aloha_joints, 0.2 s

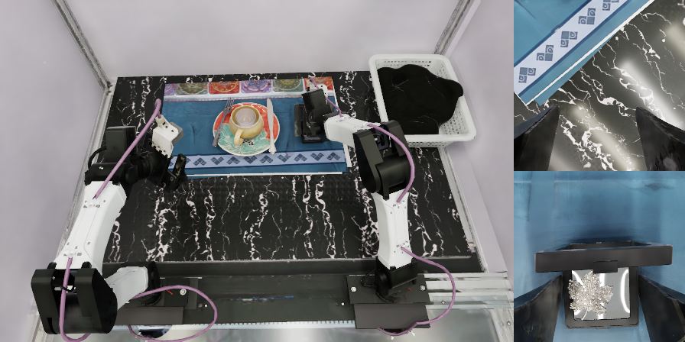R joints 19 127 85 -7 13 13, 512 -157 22, 68 -1 -73, 1 -100 2, 69. L joints 0 64 50 -35 29 28, 281 237 173, 58 -48 -66, -64 -77 1, 71. Camera -196 4 982, 50 2 -87, -1 -100 -3
[0.001, 1.111, 0.866, -0.615, 0.502, 0.492, 0.85, 0.338, 2.212, 1.479, -0.123, 0.233, 0.235, 0.82]

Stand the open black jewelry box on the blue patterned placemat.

[0.001, 1.111, 0.866, -0.615, 0.502, 0.492, 0.84, 0.338, 2.210, 1.480, -0.127, 0.233, 0.235, 1.00]
